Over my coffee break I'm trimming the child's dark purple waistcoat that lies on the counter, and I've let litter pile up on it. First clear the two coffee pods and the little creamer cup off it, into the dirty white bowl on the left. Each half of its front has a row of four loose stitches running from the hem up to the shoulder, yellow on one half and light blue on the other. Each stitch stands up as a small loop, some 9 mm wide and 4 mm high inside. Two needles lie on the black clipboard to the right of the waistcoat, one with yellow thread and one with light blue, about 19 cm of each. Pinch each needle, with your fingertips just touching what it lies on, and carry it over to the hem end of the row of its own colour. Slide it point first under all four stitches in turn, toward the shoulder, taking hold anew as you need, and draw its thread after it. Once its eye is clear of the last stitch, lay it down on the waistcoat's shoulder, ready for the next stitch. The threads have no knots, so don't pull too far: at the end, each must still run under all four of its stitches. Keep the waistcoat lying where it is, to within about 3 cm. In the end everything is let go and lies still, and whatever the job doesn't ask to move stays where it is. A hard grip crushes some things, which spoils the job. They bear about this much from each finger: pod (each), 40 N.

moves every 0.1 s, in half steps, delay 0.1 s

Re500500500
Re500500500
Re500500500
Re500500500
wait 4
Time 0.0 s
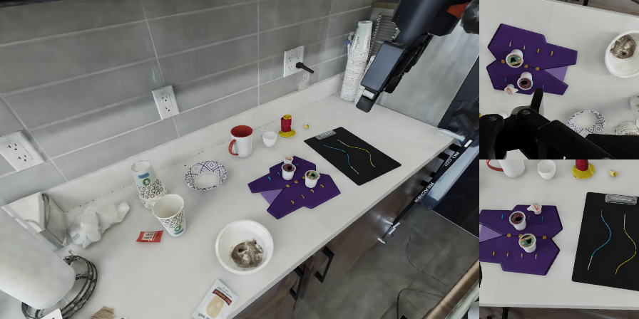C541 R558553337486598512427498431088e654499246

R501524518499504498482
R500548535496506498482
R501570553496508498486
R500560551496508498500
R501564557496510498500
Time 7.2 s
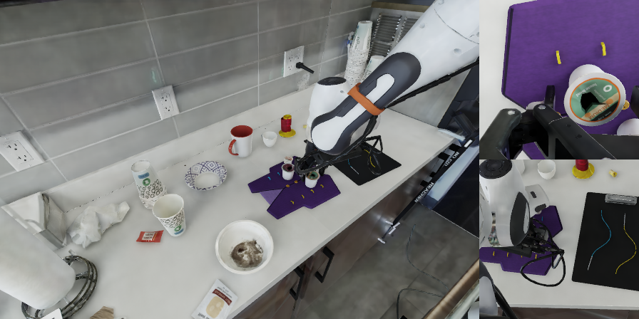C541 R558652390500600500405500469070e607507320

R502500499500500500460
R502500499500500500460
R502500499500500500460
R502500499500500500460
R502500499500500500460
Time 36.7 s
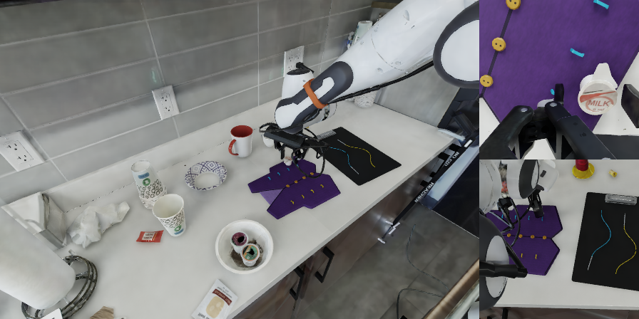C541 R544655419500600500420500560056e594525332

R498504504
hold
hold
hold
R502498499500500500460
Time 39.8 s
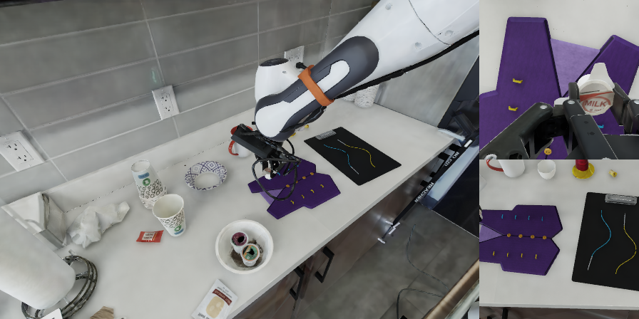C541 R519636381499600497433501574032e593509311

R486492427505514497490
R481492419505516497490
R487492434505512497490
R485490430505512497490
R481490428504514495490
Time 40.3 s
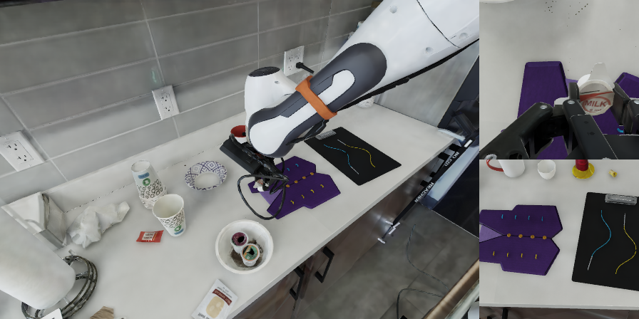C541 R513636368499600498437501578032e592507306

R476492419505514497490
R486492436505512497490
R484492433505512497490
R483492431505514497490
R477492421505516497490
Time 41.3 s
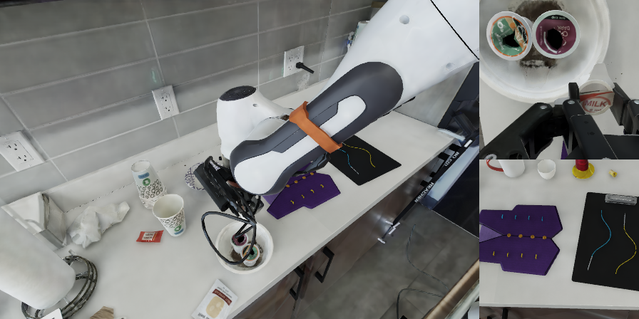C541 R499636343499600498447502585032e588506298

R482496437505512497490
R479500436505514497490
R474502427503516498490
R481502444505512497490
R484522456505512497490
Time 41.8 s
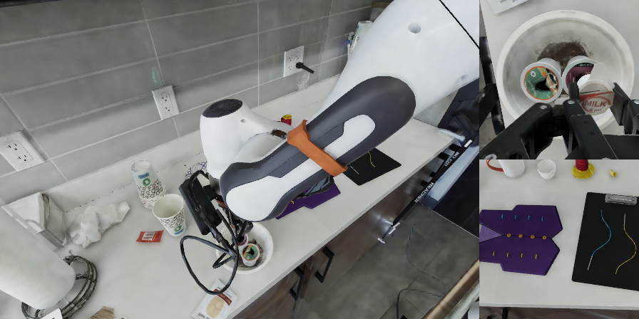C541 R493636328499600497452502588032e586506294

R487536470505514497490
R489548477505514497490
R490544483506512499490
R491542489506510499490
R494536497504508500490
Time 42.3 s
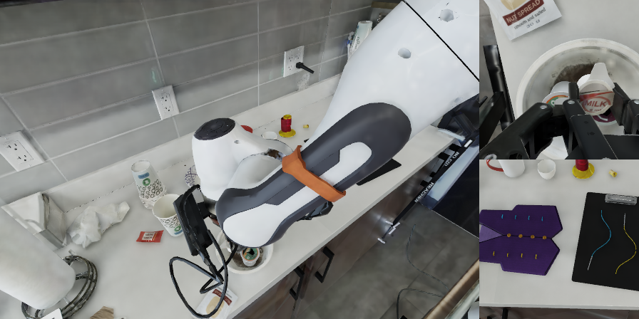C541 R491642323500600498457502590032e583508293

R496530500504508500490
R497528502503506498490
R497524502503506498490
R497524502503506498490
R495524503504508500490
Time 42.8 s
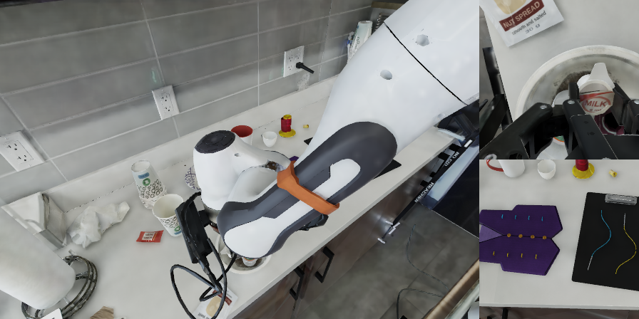C541 R491646322500600498458502591032e581510293

R494522501504508500490
R497520502503506498490
R500518500503506498490
R497514502503506498490
R497508502504504500490
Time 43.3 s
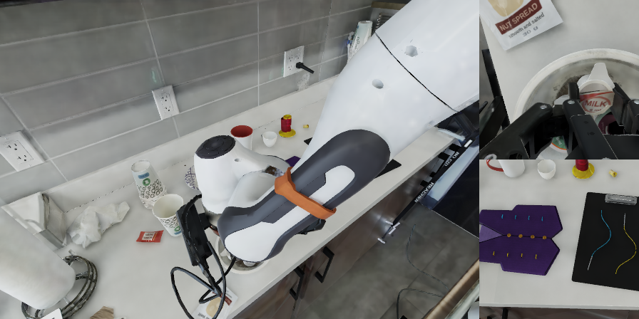C541 R491648322500600498459502591032e580511294

R495504503504504500490
R497502502504504500490
R497502502
R499502503
R499502503
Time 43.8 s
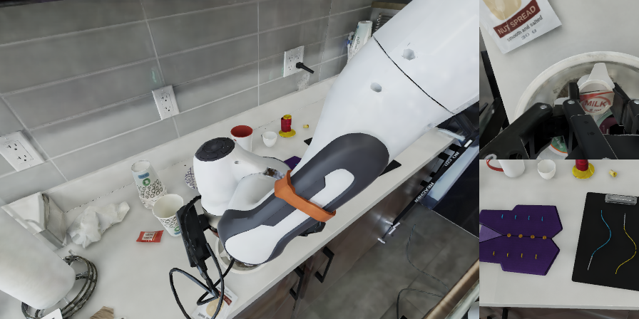C541 R490649322500600499460501592032e579511293

R500502504
R500502504
R500500504
hold
hold
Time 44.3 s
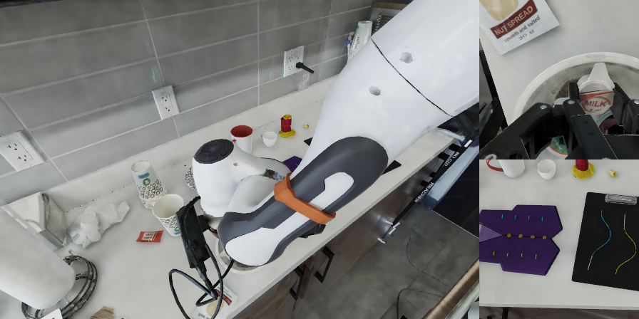C541 R490649322500600500460500592032e579512293

hold
R502500499499500498514
R502500499499500498513
R502498499499500498513
R502496499499500498506
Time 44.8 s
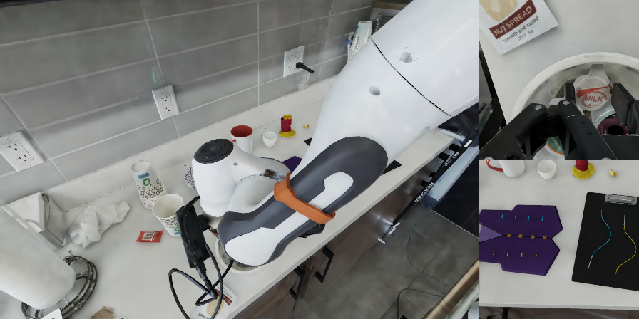C541 R490649323500600500460500592045e579511293

R505452501499506498500
R507410505499514498500
R529402522499520498477
R552406537499526498477
R570426545497528499482
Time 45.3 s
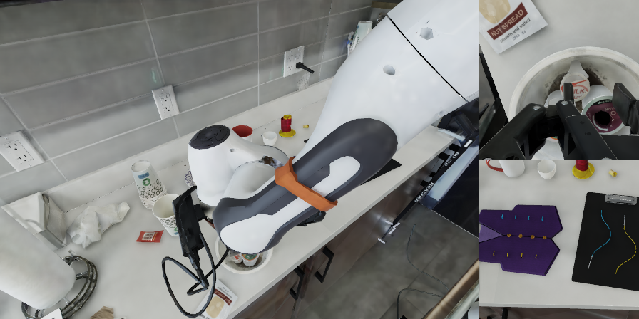C541 R490639327500600501468499595030e583509293

R586456549497528499492
R595478549495528499500
R598488549495528499500
R576492532494520501500
R572492532494520501500
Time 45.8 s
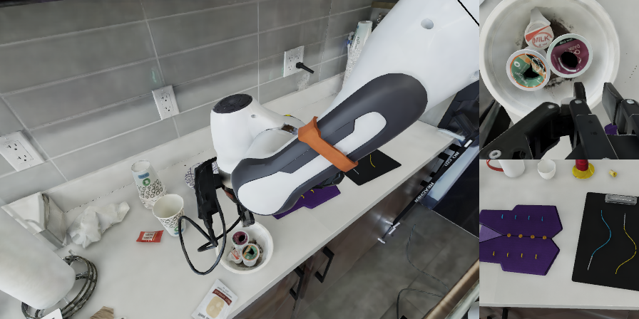C541 R503635340502600502483498599022e590504294

R570490533495522503500
R575490542496526505500
R562490531496520505500
R566490533496522505500
R567490535496522505500
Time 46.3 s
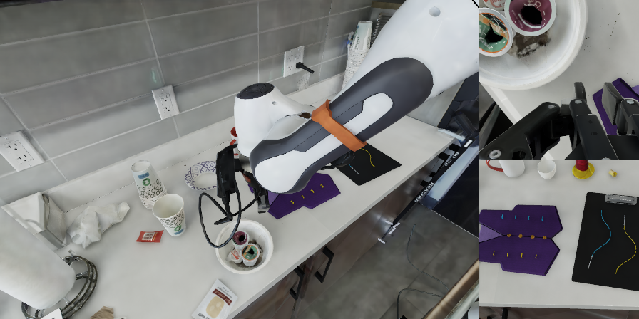C541 R512635349503600502494499600022e593502296

R574490543497526506500
R561492529497520506500
R563492533497522506500
R564492534497522506500
R571490542497526506500
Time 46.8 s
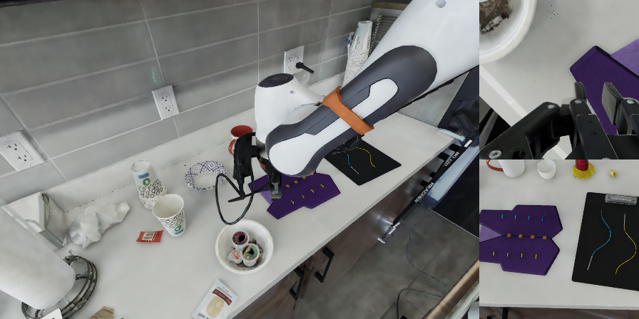C541 R523635360503600502508498600022e597501298

R558490529497520506500
R560490532497522506500
R561492534497522506500
R568492541497526506500
R555492531497520506500
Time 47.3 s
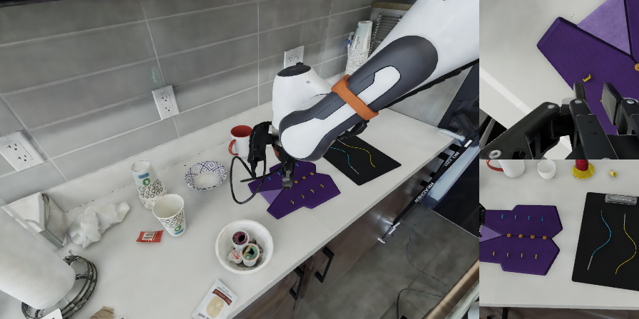C541 R533635369503600501519498598022e600500300

R559492533497522506500
R560492535497522506500
R566494542497524506500
R554494529497520506500
R554494533497520506500
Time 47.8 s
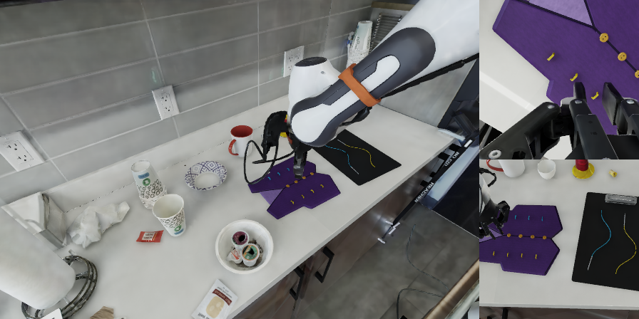C541 R544634380503600501532498595022e602500303

R556496537497522506500
R563496544497524506500
R551496535499520505500
R549498541498520504500e503502510
R549498545498522504500e500506512
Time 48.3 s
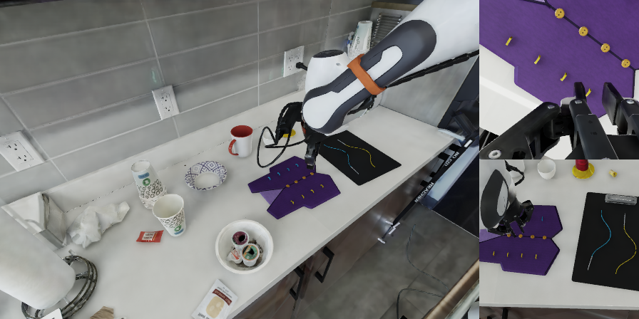C541 R557634389502600501545498589022e604500305

R554500554498524504500
R541502543498518504500
R544504544496518505500
R549504548495520503500
R558504556495522503500
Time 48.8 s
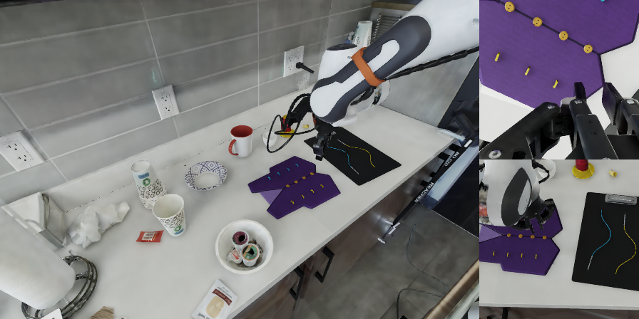C541 R566633399501600502557497582022e604501308

R547504545495516503500
R548504546495518503500
R547504549493518504500
R556504557493522504500
R545504546495516503500
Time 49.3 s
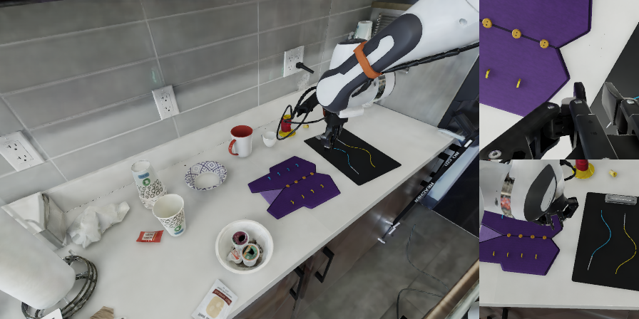C541 R577633410502600502567497574022e604504313

R547504549495518503500
R548504551496518505500
R555504558494522506500
R543504547494518506500
R547506549494518506500
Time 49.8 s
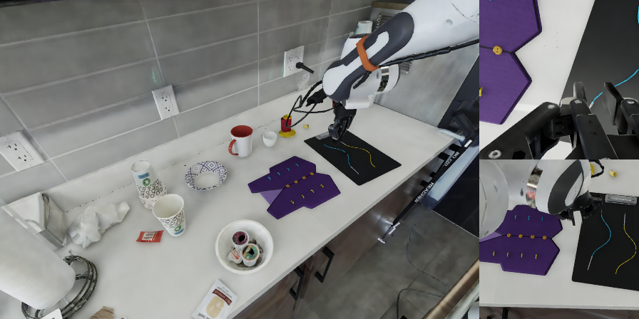C541 R588633420502600502576497565022e604507318

R547506553496520505500
R554506561496522505500e490536543
R542506548496518505500e488532535
R545506550496518505500
R546508554496518505500
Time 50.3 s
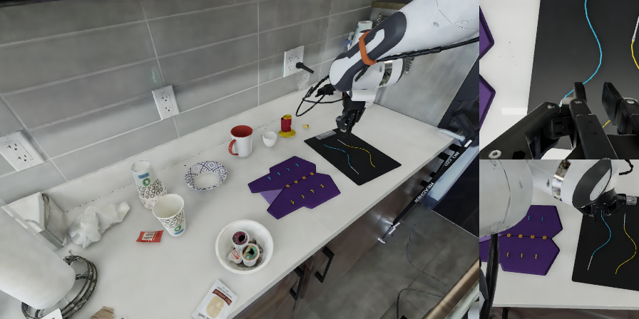C541 R597633429502600502583497556022e603511323

R549508557496520505500
R545508550494518506500
R535522540494518506500
R520532530496516505500
R510538522496514505500
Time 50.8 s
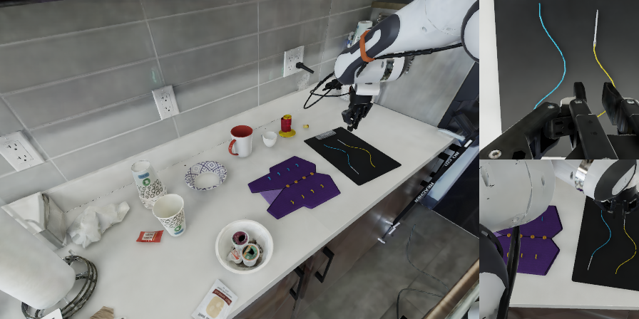C541 R607635438502600502588497547022e603517330

R505538516496512505500
R504534514497512506500
R503528512497510506500
R503522512498510508500e494524517
R502520511498508508500e493522516
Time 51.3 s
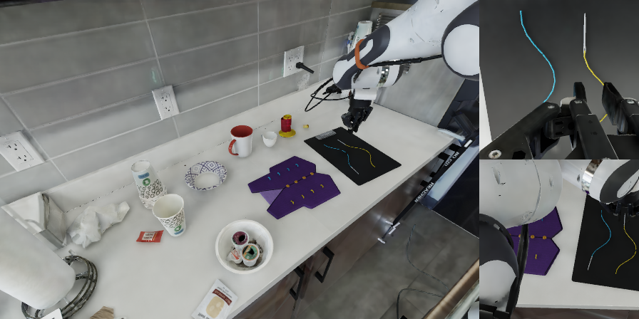C541 R609640441503600501591497542022e601521333

R503520510498508508500
R504518507497506506500
R500514504497504506500
R498508501497502506500
R497504499497502506500
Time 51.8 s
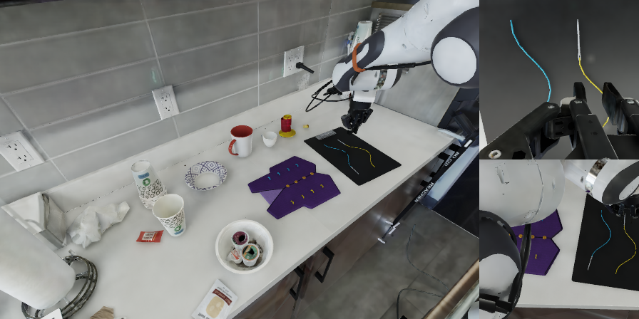C541 R610643443503600501592497539022e600524335

R496502498497500506500
R496502498497502506500
R498502497497502506500
hold
hold
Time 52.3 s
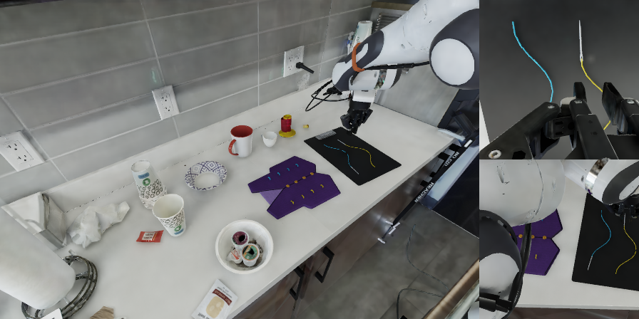C541 R609643442501600500593499537022e600524335

hold
hold
hold
hold
hold
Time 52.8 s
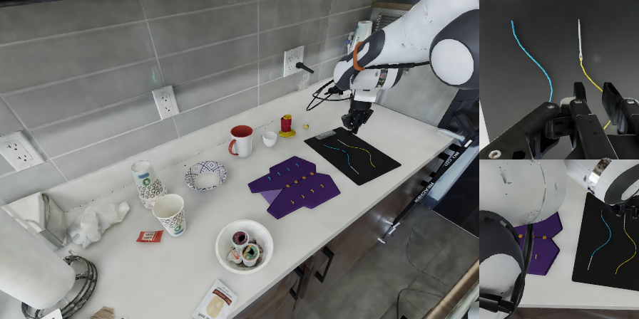C541 R610643442500600500593500538022e601525336

R494522506500496500500
R491540512
R490552515500494500500
R493546516
R496542516502494499500
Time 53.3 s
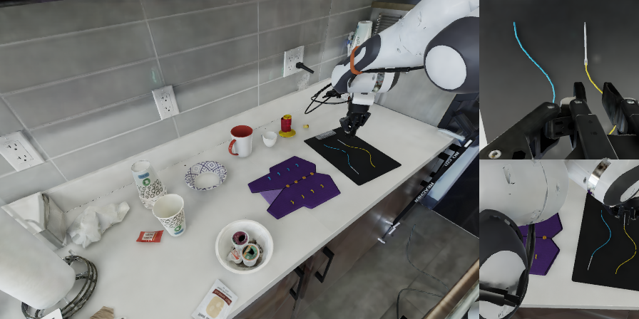C541 R608647443500600498592501540022e600527337

R498534517504494500500
R497528515504494500500
R499520514504496500500
R498518513505496501500
R498518513505494501500
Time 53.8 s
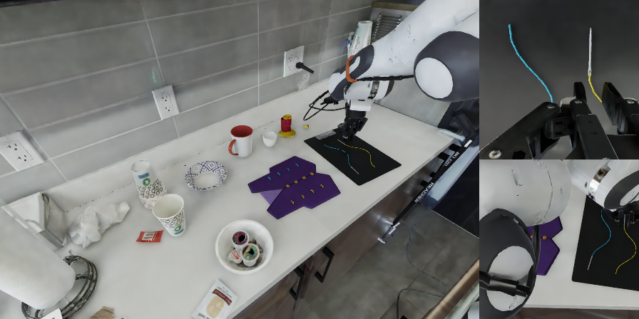C541 R608653443500600497590501543022e600531340

R497520511505494501500
R499522510504494500500
R499520510504494500500
R499514510504496500500
R499508510
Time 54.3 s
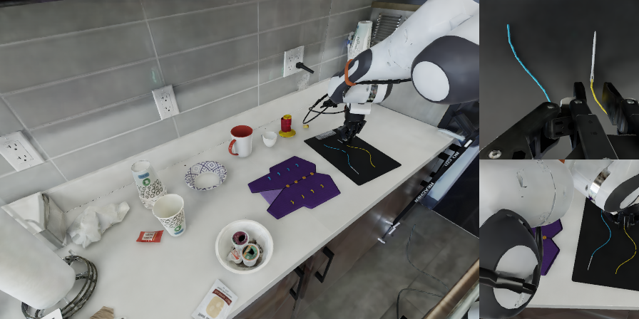C541 R608657443500600497589501546022e600533341

R497502511
R497500511
R499500510
R499502505
hold
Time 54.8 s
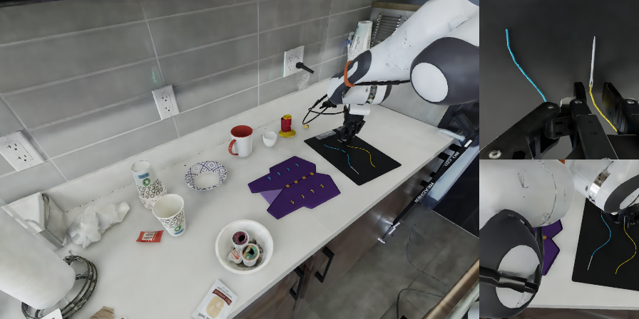C541 R608657445500600499588501547022e600533341

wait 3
R502500496
R502500496
R502500496
R502500496
hold
hold
R499504498
R500510500
R498510501
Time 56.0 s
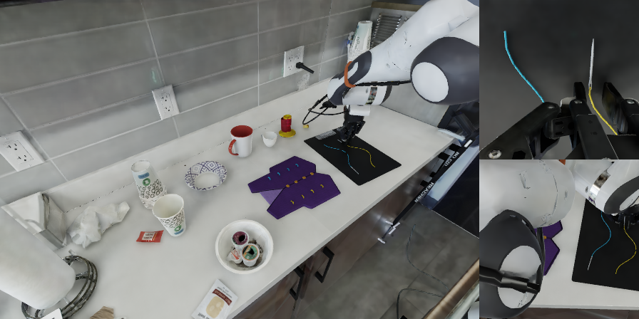C541 R608658445500600499588500547022e600534342

R498512501
R499512503
R499510503
R499508503
R499508503
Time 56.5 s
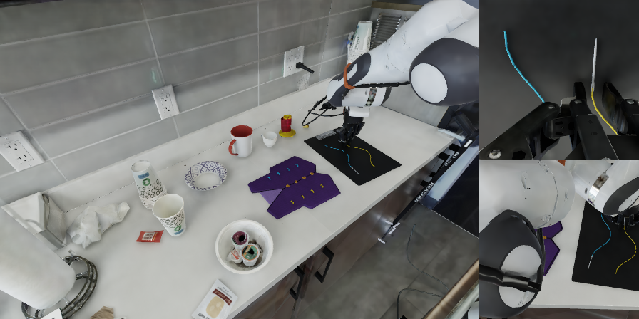C541 R608659445500600499588500547022e600534342

R499508503
R499508503
R499508503
R501508502
R501506502
R501508502
R501506502
R501506502
R501506502
R501506502
R501504502
R501500502
R501500502500500500478
R501500502500500500478
R501502502500500500482
R501502502500500500492
R500498500
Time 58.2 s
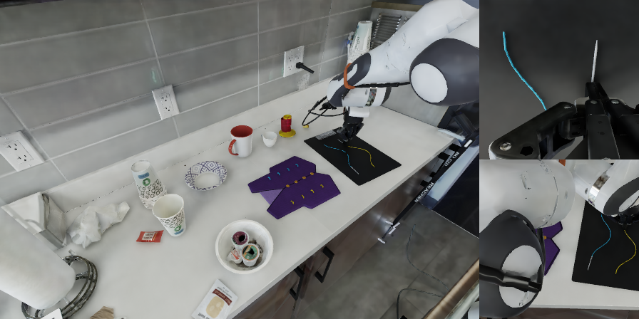C541 R608659445500600500588500547001e600534342

hold
R500462500500486500500
R499426498500472500499
R495408487500458500499
R490394476498452501499
R486408448496450500499
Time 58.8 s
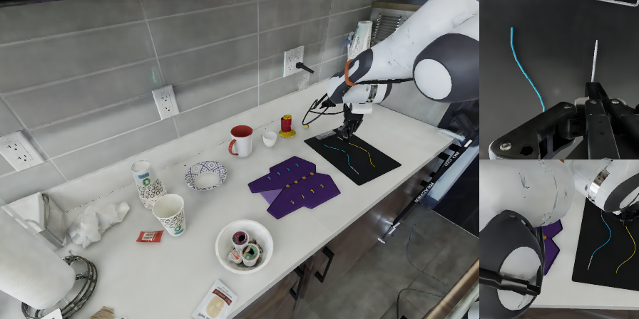C541 R607652447500600502579499561001e601531340

R480430426496448500499
R473456407493448500499
R470474397495446499499
R470482397497446499499
R472486396497446499499
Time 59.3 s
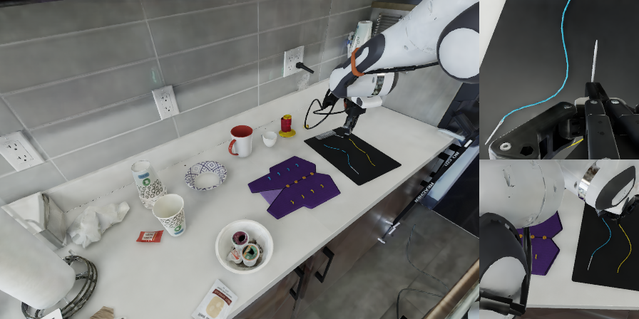C541 R603647438500600501558500582001e602522334

R472484396497448499499
R475482397497448499499
R474482399500446500499
R474482399500446500499
R476484398498446501499
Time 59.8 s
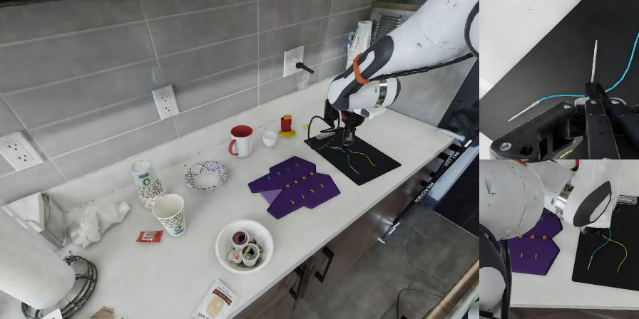C541 R597648424500600500528500596001e602515327

R477484400498448501499
R478484402498448501499
R478484402500448500499
R475490406500446500499
R472494408500446500499
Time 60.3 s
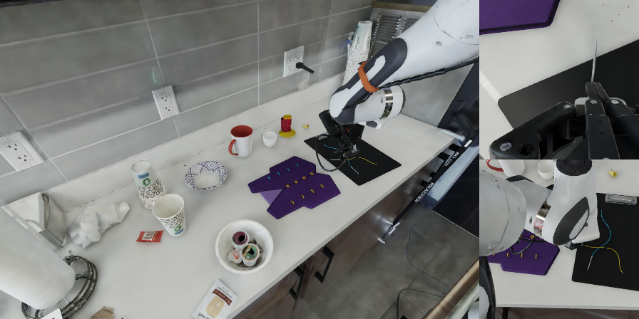C541 R591650409500600500491500600001e604509321

R468502417497450499499
R469508430499456498499
R472508444499462498499
R486502460499474498499
R491500468499480498499
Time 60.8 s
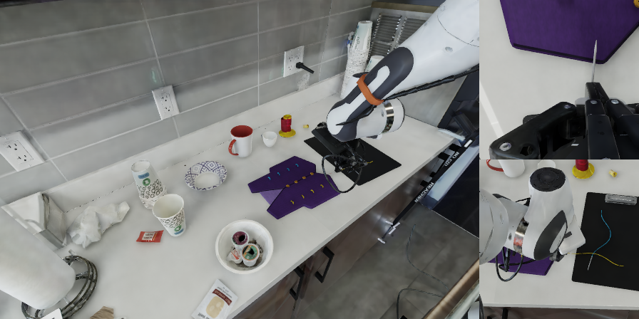C541 R584653399500600500467500594001e604507318

R493500476499482498499
R492502479499484498499
R493504481499486498499
R494504482499486498499
R497506483499488498499
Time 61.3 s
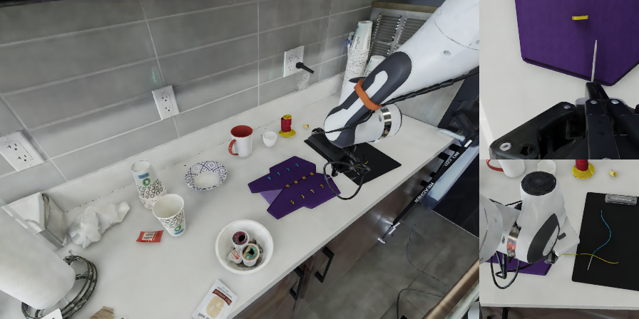C541 R580655395499600500456500590001e603507318

R498508485501488497499
R499508487501490497499
R503506489499492498499
R507502492
R509498492
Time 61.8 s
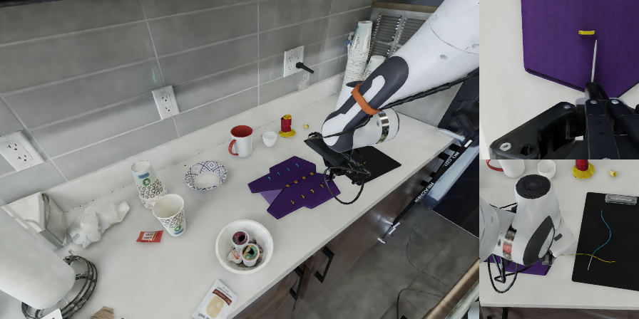C541 R578657394499600500451499587001e603507318

R510496494
R510496494
R510496494
R509496495
R507496496
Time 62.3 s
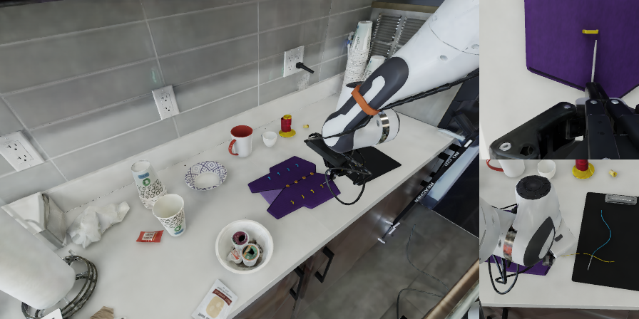C541 R579657394499600500451500587001e603507318

R502494496
R502494496
R501494497
R501494497
R501496497
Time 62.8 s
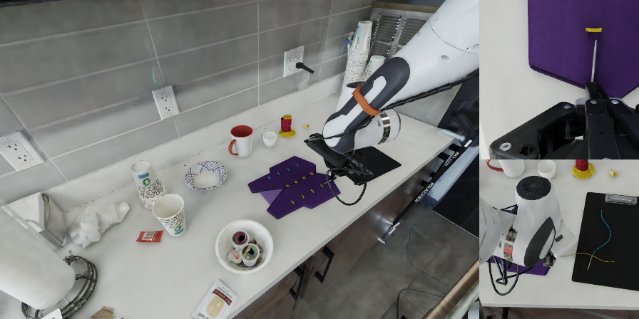C541 R579657394500600500450500587001e603507318

hold
hold
R501504497
R499510498
R500512500
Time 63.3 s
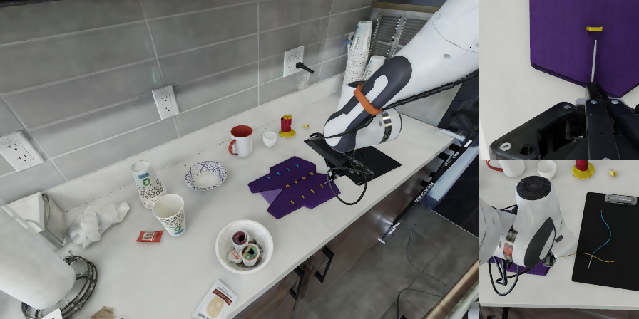C541 R579656393499600500451500587001e603507318

R498514501
R497514502499500498514
R498514504499500498505
R498514504
R498514504500500500494
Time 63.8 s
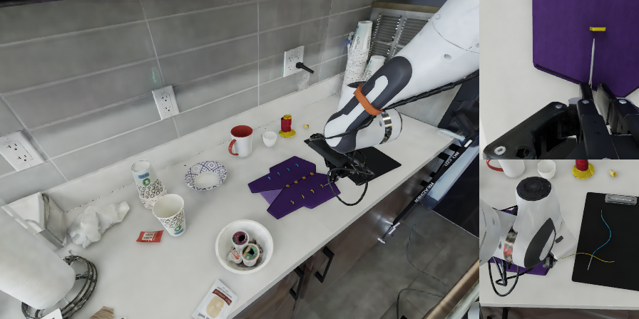C541 R580657393500600500451500587009e603507318

R496514505
R496514505
R496512505
R494510506
R493506508
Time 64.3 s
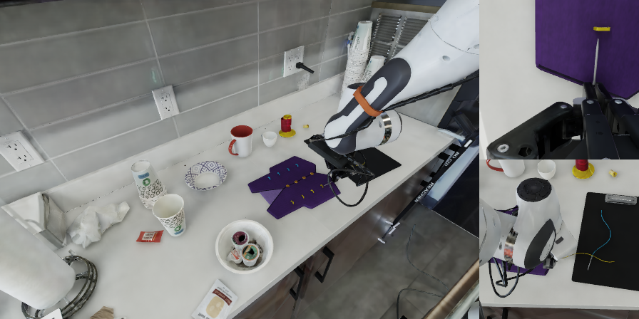C541 R580658392500600499451501587006e603507318

R492504509
R493504508
R494502506
R498502504
hold
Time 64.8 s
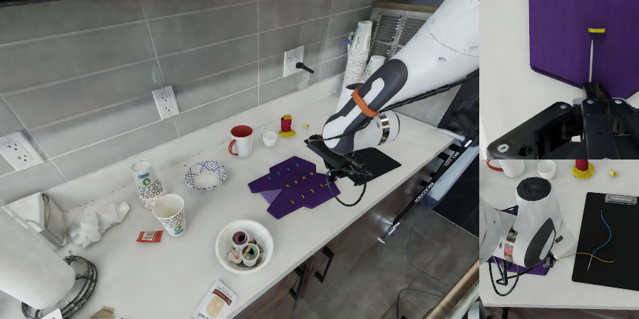C541 R579658393500600500451500587006e602508319

hold
hold
hold
hold
hold
